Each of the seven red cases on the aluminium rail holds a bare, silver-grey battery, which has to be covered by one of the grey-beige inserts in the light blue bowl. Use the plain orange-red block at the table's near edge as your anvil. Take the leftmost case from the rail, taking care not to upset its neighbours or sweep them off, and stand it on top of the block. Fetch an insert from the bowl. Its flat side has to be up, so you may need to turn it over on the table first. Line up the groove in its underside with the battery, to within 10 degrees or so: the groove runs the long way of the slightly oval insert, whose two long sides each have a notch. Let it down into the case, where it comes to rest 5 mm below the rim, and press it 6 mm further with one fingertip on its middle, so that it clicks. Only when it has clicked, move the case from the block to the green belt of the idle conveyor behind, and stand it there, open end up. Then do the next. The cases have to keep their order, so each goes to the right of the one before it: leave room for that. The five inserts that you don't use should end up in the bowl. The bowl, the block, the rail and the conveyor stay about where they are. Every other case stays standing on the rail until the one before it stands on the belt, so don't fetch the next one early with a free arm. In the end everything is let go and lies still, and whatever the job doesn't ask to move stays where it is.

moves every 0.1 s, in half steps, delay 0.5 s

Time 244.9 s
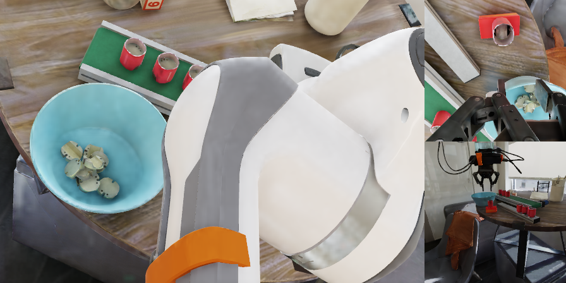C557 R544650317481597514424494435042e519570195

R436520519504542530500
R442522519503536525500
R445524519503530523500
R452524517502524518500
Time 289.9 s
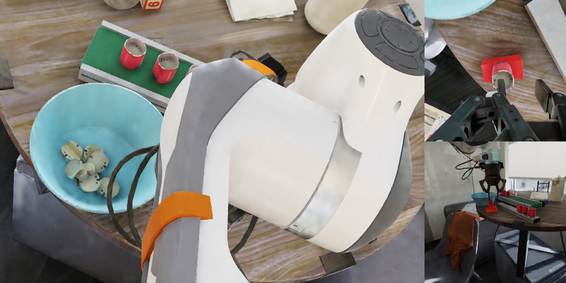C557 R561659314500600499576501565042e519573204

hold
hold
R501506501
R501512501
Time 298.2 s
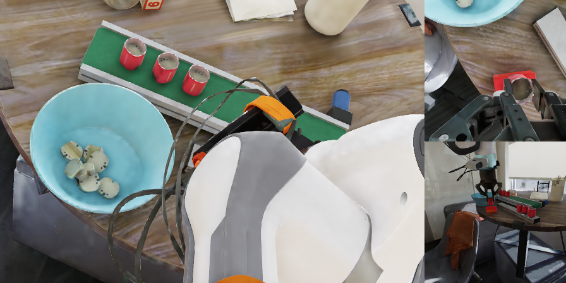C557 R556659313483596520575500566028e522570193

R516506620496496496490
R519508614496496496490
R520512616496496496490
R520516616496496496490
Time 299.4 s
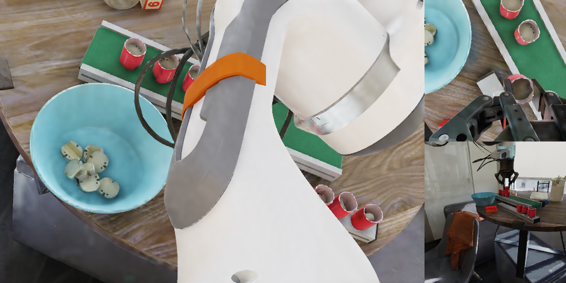C557 R557651348481596518570500572027e520584226

R509530528
R509528523
R509530517
R507530516
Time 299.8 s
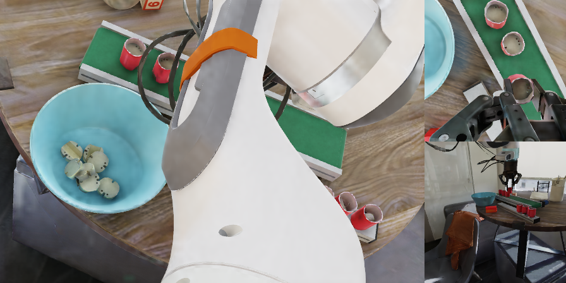C557 R557653354481597518569500572027e521589232

R507526513
R506524514
R507524513
R507522513
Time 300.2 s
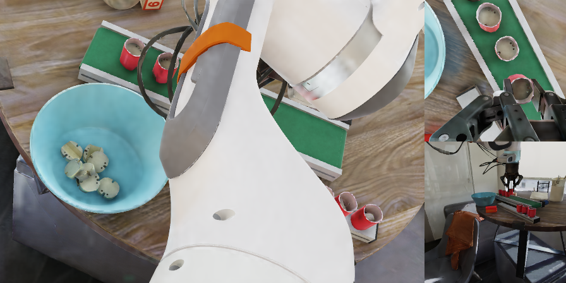C557 R558656356482597517569500572027e521592235

R507520513
R507518513
R507518513
R507516513
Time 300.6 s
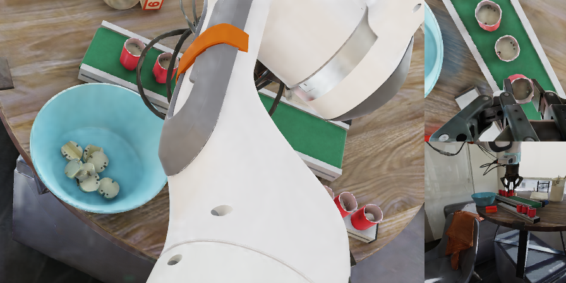C557 R558658356482597516569501572027e521592235

R504512510
R503506506
hold
R499496501
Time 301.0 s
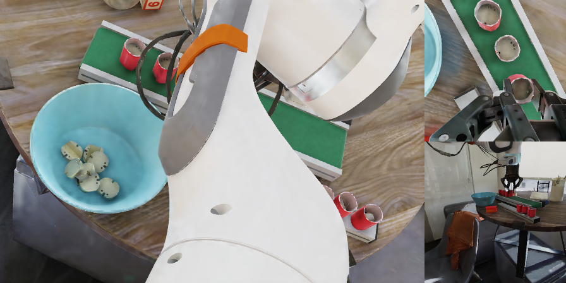C557 R558659357482597517569501572027e521593236

R499496501
R499496499
R499496499
R499496499
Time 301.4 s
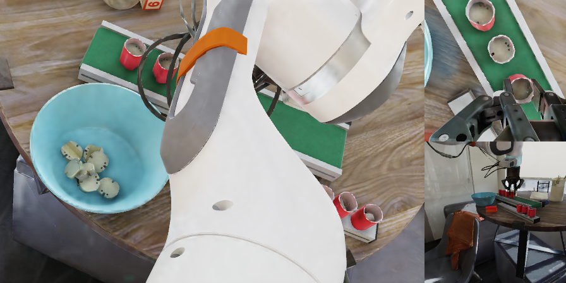C557 R559661358482597517570500572027e522593237

R499496499
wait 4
R499502499
R499506499
R500506497500500500519
R500506497500500500519
R500506497500500500519
R500506497500500500512
R500506497
R500506497
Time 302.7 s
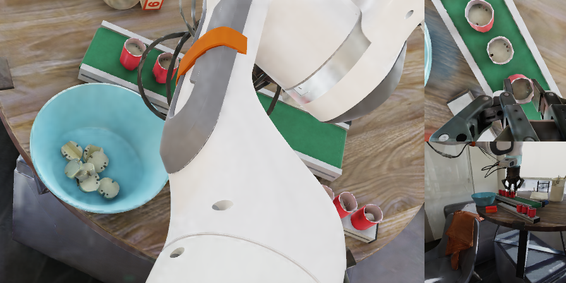C557 R559660358482597518570500572027e522593237

R499506499
R499504499
hold
hold
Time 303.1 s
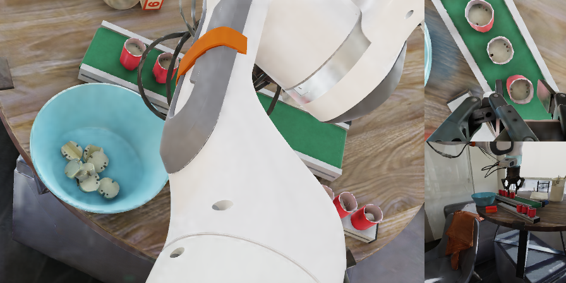C557 R559660358482597518570500572046e522593237

hold
hold
R500490497
R501482496
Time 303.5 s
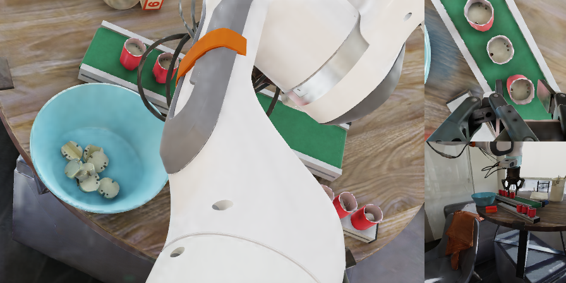C557 R559661358482597518570500572046e522593237

R504468493
R508454489
R513448484
R518446479496496499500
R531454469493488493508
R542462463491482489508
R561470447489472483506
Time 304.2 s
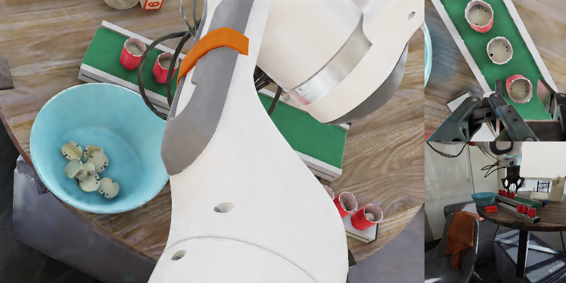C557 R559658358482596519570499572046e522592236

R573476437487466479500
R562484446489472483500
R566488442489470483500
R569494436487470482500
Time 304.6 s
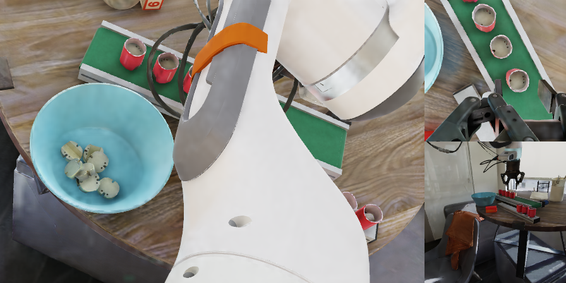C557 R560651356482596519568498574055e522591234

R566498436487472485500
R568502429487470485500
R570506423486468486500
R559506432487472487500
